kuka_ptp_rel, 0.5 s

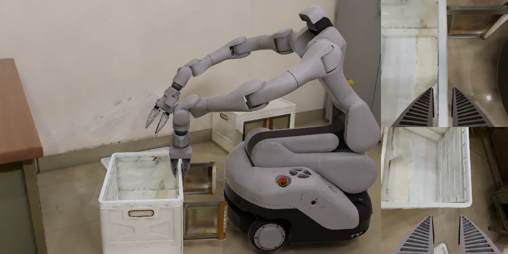R joints 23 -62 -93 -85 11 -12 34, 689 -280 422, 53 25 -81, 84 -1 54, 48. L joints -14 16 85 -58 -10 35 -58, 559 6 299, 2 -24 -97, -100 1 -2, 35. Base. Camera 627 1652 1133, -7 -94 -34, -100 7 0

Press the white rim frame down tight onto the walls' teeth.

R: GRIP(50.4)
L: PTP_REL {A1 -2.41, A2 4.67, A3 -0.21, A4 -9.64, A5 -0.24, A6 4.93, A7 -0.88}
L: GRIP(0.0)
